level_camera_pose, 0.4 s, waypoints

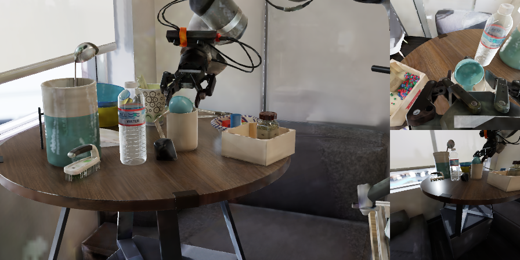R -36 341 1458, -20 58 -79, -97 0 25, 73. Camera 461, 0 27 96, 100 1 0
R491585615480558421403500525073

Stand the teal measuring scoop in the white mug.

R492578618480557421403501525072
